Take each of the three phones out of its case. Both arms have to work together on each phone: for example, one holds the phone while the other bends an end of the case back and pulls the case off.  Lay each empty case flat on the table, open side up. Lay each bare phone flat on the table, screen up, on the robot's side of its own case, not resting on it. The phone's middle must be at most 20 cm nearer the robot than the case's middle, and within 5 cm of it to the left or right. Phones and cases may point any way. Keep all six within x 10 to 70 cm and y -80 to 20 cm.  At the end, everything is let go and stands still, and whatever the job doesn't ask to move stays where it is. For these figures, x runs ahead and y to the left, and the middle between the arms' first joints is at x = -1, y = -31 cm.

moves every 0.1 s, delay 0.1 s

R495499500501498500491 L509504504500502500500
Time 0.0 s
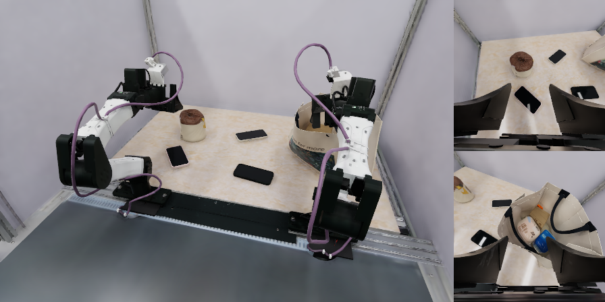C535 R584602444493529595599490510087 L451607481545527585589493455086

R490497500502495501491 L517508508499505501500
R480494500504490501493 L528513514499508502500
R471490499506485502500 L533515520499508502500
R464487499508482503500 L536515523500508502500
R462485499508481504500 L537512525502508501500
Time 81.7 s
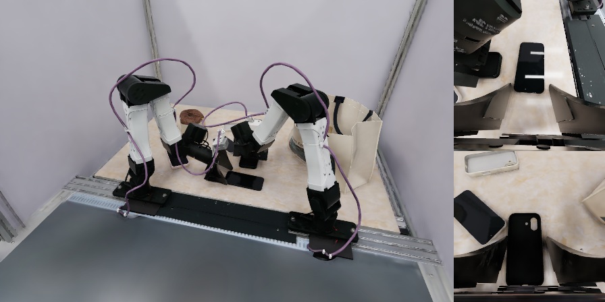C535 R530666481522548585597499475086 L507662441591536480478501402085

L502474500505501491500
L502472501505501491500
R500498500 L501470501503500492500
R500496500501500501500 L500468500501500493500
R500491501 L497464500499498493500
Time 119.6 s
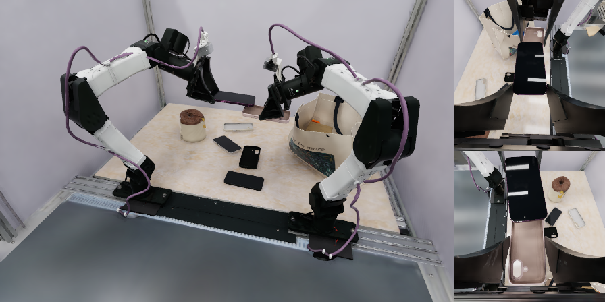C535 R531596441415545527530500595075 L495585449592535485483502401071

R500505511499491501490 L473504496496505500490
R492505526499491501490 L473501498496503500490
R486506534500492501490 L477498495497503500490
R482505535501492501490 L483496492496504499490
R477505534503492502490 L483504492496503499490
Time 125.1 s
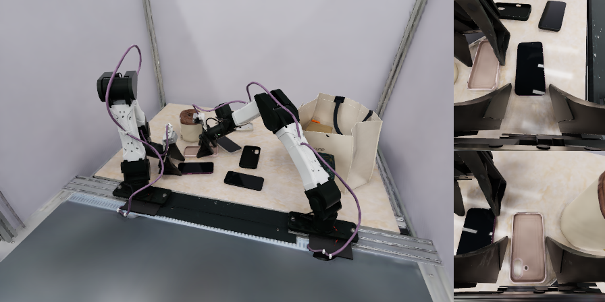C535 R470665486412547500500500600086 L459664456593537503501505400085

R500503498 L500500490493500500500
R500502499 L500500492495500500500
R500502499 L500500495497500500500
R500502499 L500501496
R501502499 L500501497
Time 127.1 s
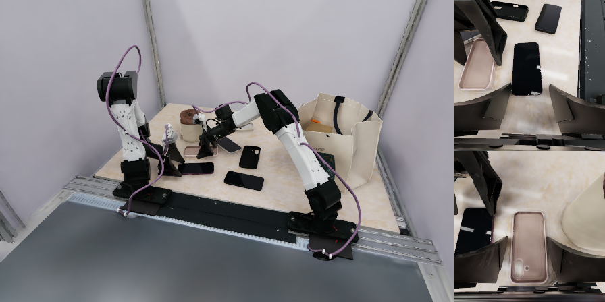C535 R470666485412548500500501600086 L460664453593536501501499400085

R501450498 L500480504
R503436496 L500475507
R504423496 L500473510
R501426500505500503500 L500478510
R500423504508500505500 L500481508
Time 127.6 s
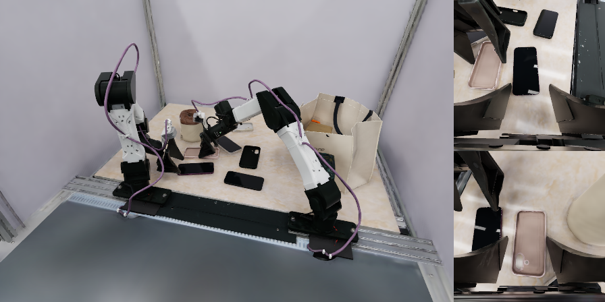C535 R472663482415552496500509600086 L459659453593537500501498400085

R504416500508500506500 L502474510
R504428499507500505500 L501477512
R508417495508500505500 L502468516503500500500
R506428498508500505500 L502476512
R512426492508500505500 L505468512
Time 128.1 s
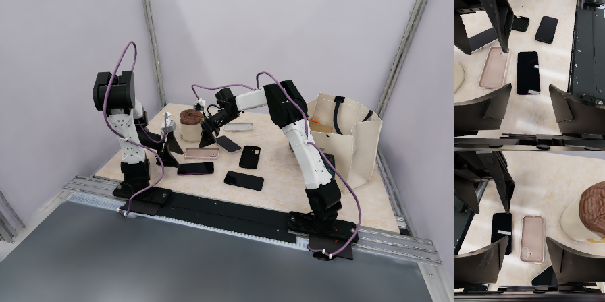C535 R474648479415552496500509600086 L459652454593538501502497400085

R518424486508500505500 L507461514
R524430480508500505500 L509455515
R528437476507499505500 L510453515
R522452483507499504500 L508465510
R520469487506499504500 L508471507
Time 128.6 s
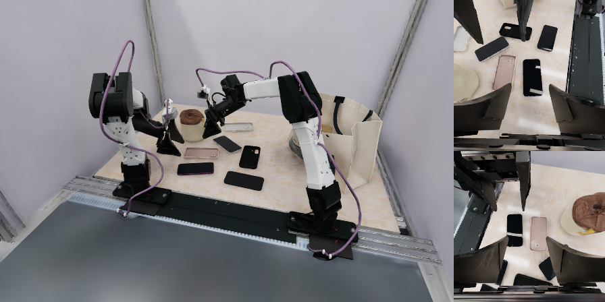C535 R480632472414551496500508600086 L461641458592539501501499400085

R518482489506499504500 L507474507500499497500
R519487487506499504500 L508473508502500497500
R512477495509499506500 L507476509504500497500
R507469501512498507500 L506478508504500496500
R504467504513498508500 L505481508504500496500
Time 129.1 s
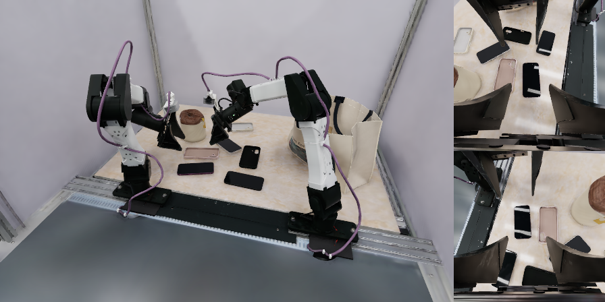C535 R486637466416554494502514599086 L462636458592540500502495400085

R505471502513498508500 L506480508505500496500
R506475501511498507500 L506480509506500496500
R506475502511498507500 L506480509506500496500
R505473504512498508500 L506479510506501496500
R505474503512498508500 L506478510506501496500
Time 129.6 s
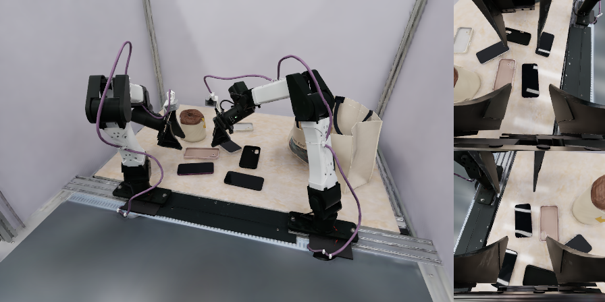C535 R488638464416553495502512599086 L462635458592540500503493400085

R503471504512498507500 L506479509506501496500
R501469506512498507500 L506482508506501496500
R500467507512498507500 L506484508506501496500
R500467507511498507500 L506484508506501496500
R500467507511498507500 L505484509506501496500
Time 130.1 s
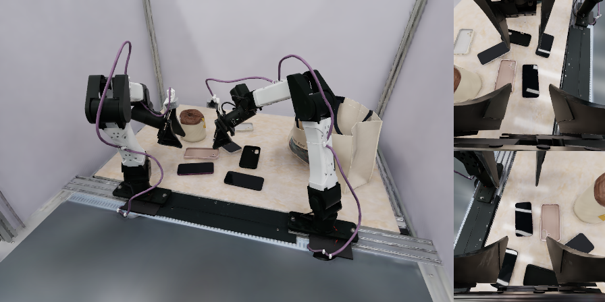C535 R489639463415553495501512599086 L463633458592540500503493400085

R500467507511498507500 L505484509506500496500
R500469506510499507500 L505486508506500496500
R500477505508499505500 L504490505504500496500
R499489503504499503500 L503494504503500497500
R500501500 L502497504502500498500
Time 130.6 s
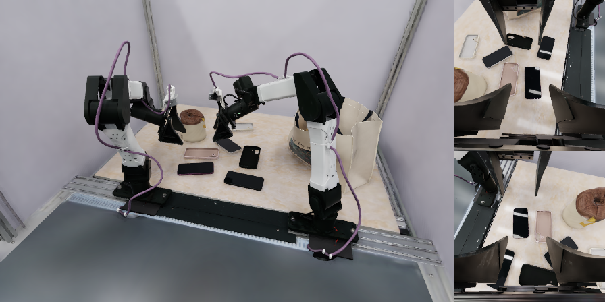C535 R489630465412548499500502600086 L464630459592538501502497400085

R500507499 L501499503
R500508500
R500507500
R500507500
R500507500
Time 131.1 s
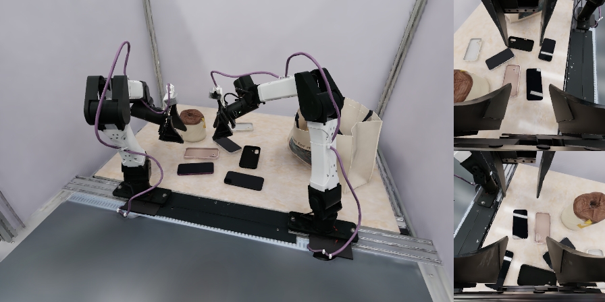C535 R488629465412547499499500600086 L464629460593537502502499400085

R500507500
R500506500
R500504500
hold
hold
hold
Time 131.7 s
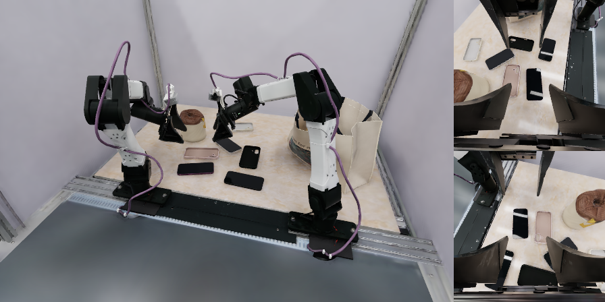C535 R488631465412548498499502600086 L464629460593537502502499400085

hold
hold
hold
hold
hold
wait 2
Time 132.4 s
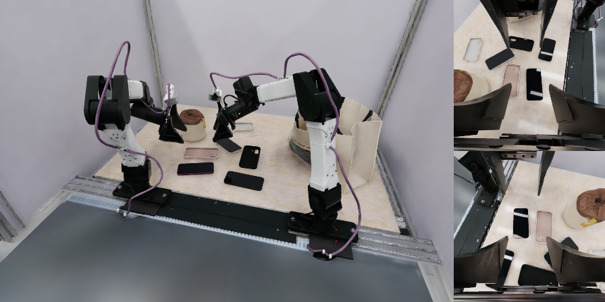C535 R488631465412548498499502600086 L464629460593537502502499400085

hold
hold
hold
hold
hold
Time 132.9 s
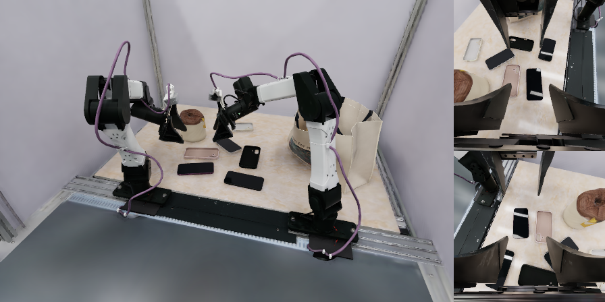C535 R488631465412548498499502600086 L464629460593537502502499400085

done
